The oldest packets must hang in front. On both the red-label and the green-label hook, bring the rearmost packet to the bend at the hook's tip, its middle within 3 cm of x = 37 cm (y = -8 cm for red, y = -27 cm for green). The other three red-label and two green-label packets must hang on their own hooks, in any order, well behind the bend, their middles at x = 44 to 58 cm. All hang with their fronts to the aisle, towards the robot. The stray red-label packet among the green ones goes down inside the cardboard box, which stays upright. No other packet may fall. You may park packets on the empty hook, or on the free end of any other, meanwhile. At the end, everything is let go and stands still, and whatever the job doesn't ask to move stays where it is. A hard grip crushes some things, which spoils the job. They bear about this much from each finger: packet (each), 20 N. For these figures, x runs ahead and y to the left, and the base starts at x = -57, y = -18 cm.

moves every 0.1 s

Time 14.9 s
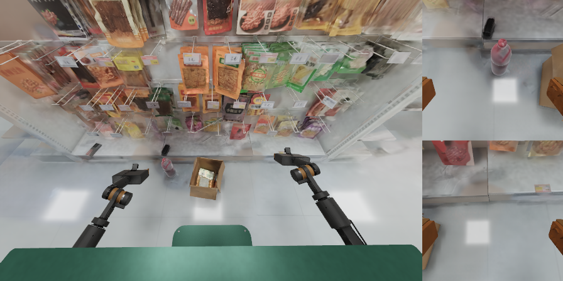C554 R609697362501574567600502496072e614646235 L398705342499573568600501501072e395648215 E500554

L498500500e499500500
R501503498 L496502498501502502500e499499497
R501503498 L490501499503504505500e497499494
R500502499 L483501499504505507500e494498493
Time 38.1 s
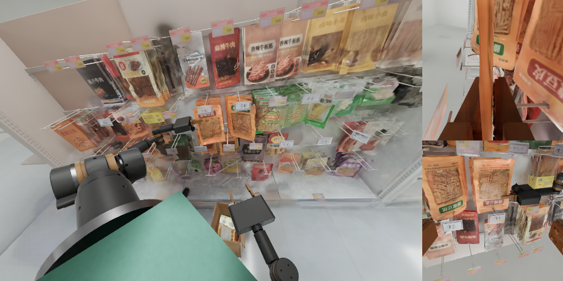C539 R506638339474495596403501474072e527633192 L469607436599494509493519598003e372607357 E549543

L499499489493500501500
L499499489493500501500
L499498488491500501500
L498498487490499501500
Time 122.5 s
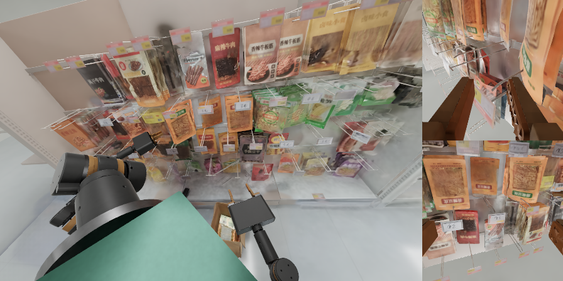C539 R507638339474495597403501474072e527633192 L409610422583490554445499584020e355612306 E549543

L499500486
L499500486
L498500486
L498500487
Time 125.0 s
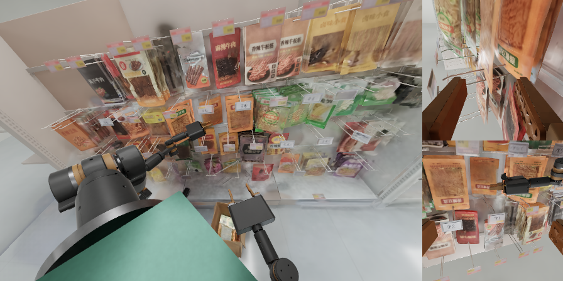C539 R509642338474495596403501474072e530636191 L487620442595487530470506595030e389628348 E549543

L555478520505505504500e527484543
L539482514505504504500e520485531
L522489507503502502500e510491517
L508494503e504497506
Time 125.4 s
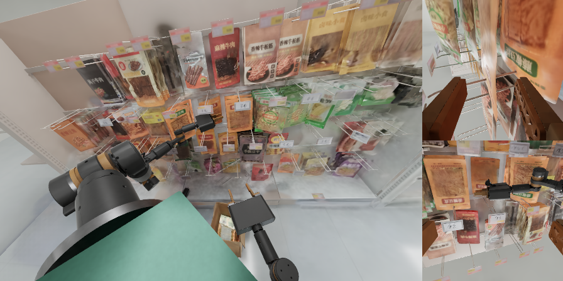C539 R507638339474495597403501474072e527633192 L499611448596490525475500597030e394619361 E549543

hold
hold
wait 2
L506499501
L511499502
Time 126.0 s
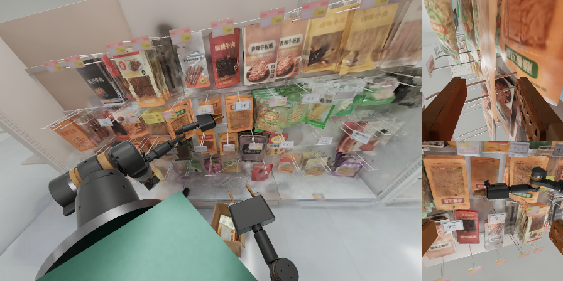C539 R507638339474495597403501474072e527633192 L501610449596490525475499597030e395619362 E549543

L512498502
L512498502
L510498501
L507499501
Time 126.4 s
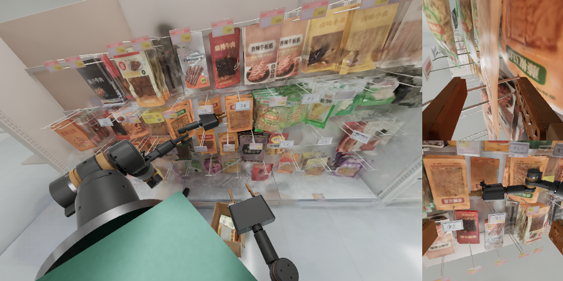C539 R507638339474495597403501474072e527633192 L506610449596490525475499597030e398619364 E549543

L507499502
L507499502
L507499501
L506499501
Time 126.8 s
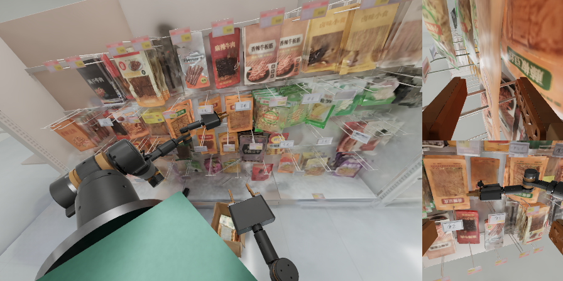C539 R507638339474495597403501474072e527633192 L508609450596490525475500597030e400619365 E549543

L505499502
L505499502
L505499501
L504500501
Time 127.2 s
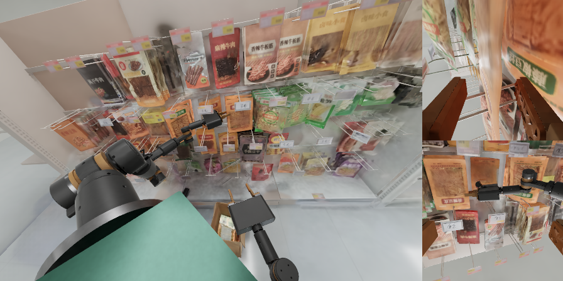C539 R507638339474495597403501474072e527633192 L510609451596490525475500597030e402618366 E549543

L504500501
L503499501
L503499501
L503500501
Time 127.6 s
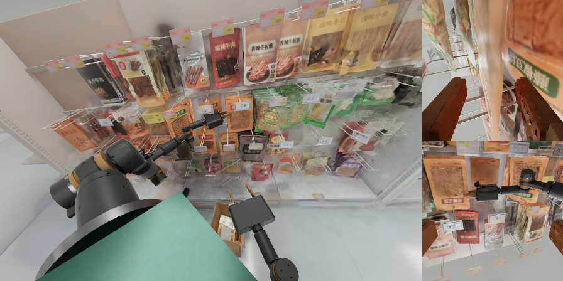C539 R507638339474495597403501474072e527633192 L512609451596490525475500597030e403618366 E549543

L502500501
L502500500
L502500500
L502500499501500501491
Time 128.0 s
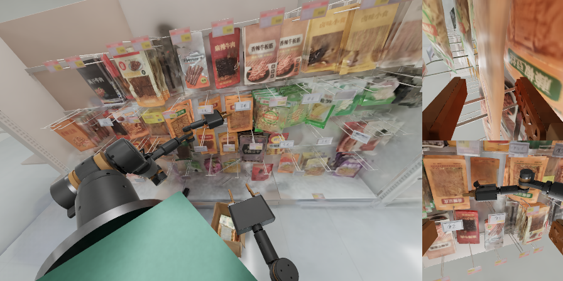C539 R507638339474495597403501474072e527633192 L513609451596491525475499597028e404618366 E549543

L501499498501500501491
L501499498
L501500498
L501500498
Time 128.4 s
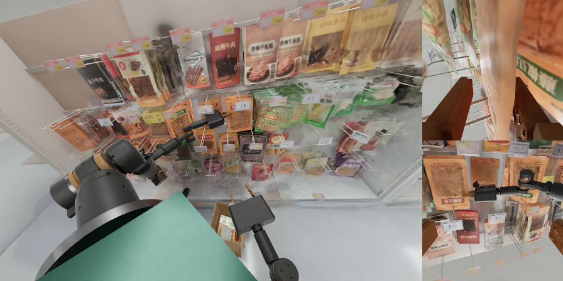C539 R507638339474495597403501474072e527633192 L513609450596491525475499597022e404618366 E549543

hold
L501500499500500500491
L501500499500500500491
L501500500499500500488
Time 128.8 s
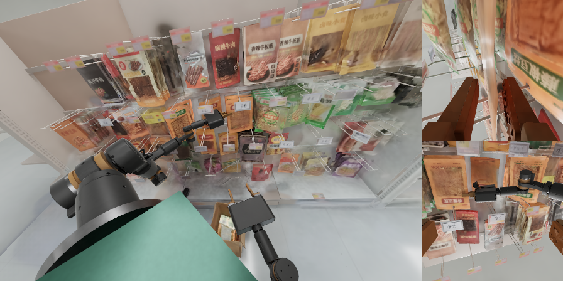C539 R507638339474495597403501474072e527633192 L514609450596491525475498597015e403619366 E549543

L500500500499500500491
hold
hold
hold
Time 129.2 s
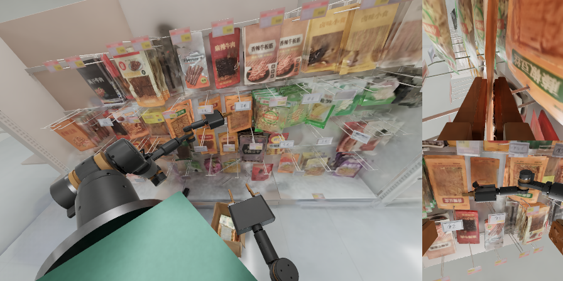C539 R507638339474495597403501474072e527633192 L514609450596491525475499597004e403618366 E549543

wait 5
L499499495497501500500
L498497489494502500500
L497496486493503500500
L498497488494502500500
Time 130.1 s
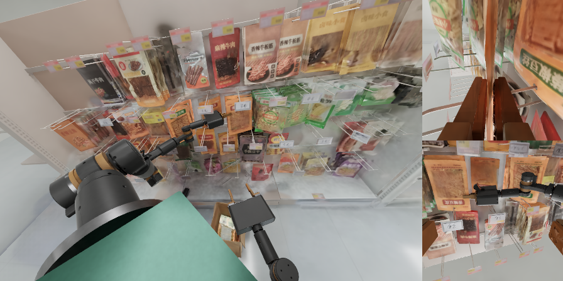C539 R507638339474495597403501474072e527633192 L513607445597493523478508597004e399617366 E549543

L498498489494502500500
L498498487493503500500
L499499486493503501500
L499499486492503501500
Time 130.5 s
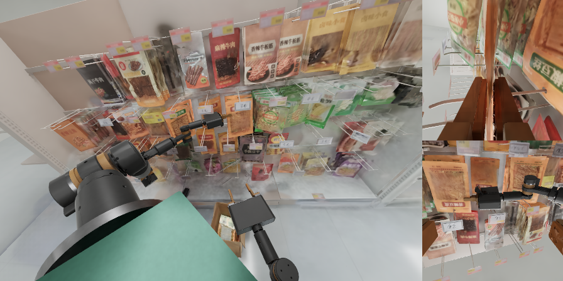C539 R507638339474495597403501474072e527633192 L513606440598495519482519597004e394615365 E549543

L499499492495502500500
L499499492496501500500
L499498488494500501500
L499498486493500501500
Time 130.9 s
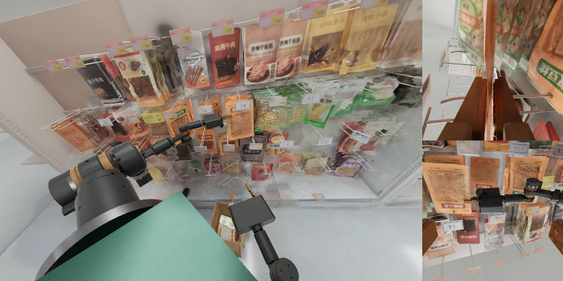C539 R507638339474495597403501474072e527633192 L513606435598498519483527595004e390613365 E549543

L499498485493500501500
L499499489495500500500
L499499489
L499499487498500500500
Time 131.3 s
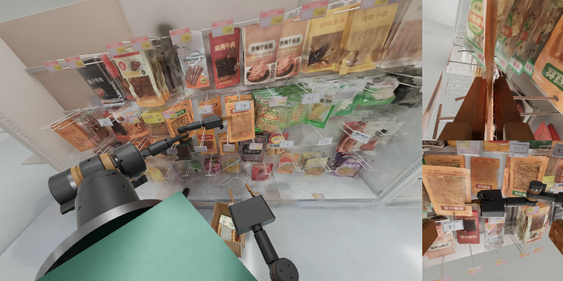C539 R507638339474495597403501474072e527633192 L512605430598499519483533593004e385612363 E549543

L499499486
L499500486498500501500
L499499486
L499499490
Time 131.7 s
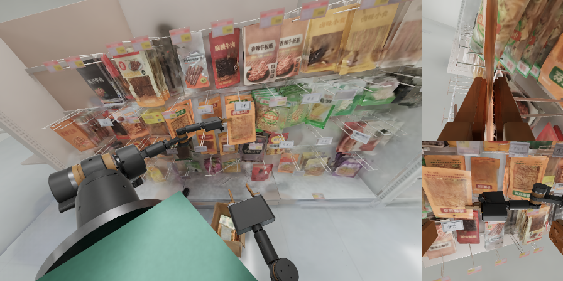C539 R507638339474495597403501474072e527633192 L512604425598500519482535592004e382612361 E549543

L499497491499501500500
L499495488499502499500
L500497493
L500498495500502499500
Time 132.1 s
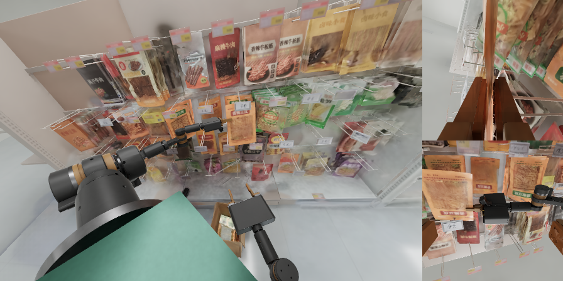C539 R507638339474495597403501474072e527633192 L512603421598500518484535592004e380612360 E549543

L499496493500504498500
L498498493500506498500
L498501493500506498500
L500504496500504498500
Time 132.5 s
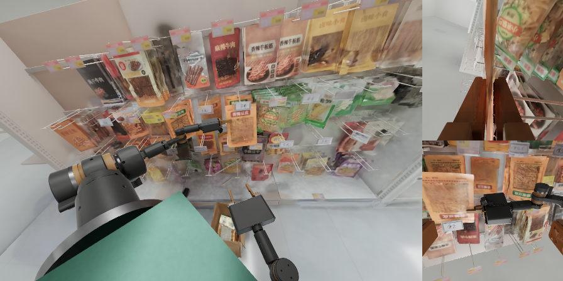C539 R507638339474495597403501474072e527633192 L511603418600497509493536593004e381612360 E549543

L500507499
L500508500500502499500
L500509499
L500511500
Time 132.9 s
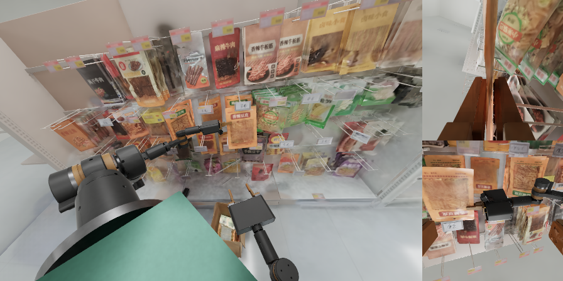C539 R507638339474495597403501474072e527633192 L511606417600495506496536593004e383614360 E549543

L500511498499501500500
L500511499
L501510500
L501509499
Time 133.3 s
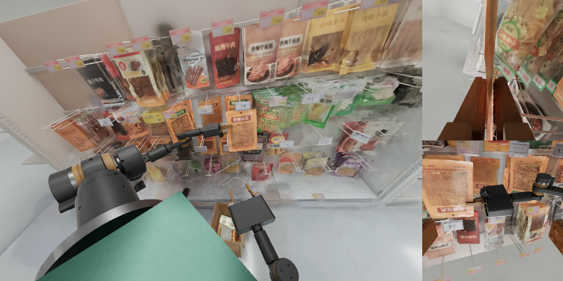C539 R507638339474495597403501474072e527633192 L511611417600496506496536593004e384616359 E549543

L501508499500501499500
L500507499
L499504498
L498502495
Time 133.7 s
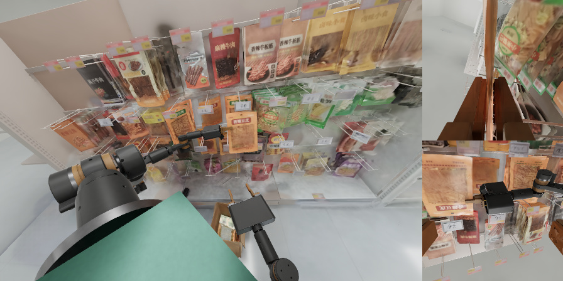C539 R507638339474495597403501474072e527633192 L511613416600495504498536593004e385618357 E549543

L498502495
L498502496
L498502496
L498501496
